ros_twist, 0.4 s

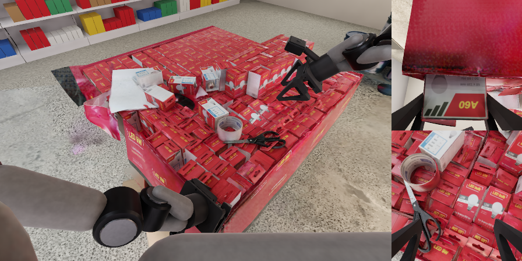R 537 -189 173, 28 57 -77, 91 -42 1, 77. L 266 12 49, 47 -57 -67, 72 69 -8, 57. Base. Camera 68 61 500, 69 1 -73, 0 -100 -1

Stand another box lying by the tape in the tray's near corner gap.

right_twist: {linear: {x: 0.000, y: 0.000, z: 0.000}, angular: {x: 0.00, y: 0.00, z: 0.00}}
right_gripper: {position: 0.077}
left_twist: {linear: {x: -0.004, y: -0.003, z: -0.017}, angular: {x: 0.02, y: 0.00, z: 0.01}}
left_gripper: {position: 0.056}
cmd_vel: {linear: {x: 0.000, y: 0.000}, angular: {z: 0.000}}
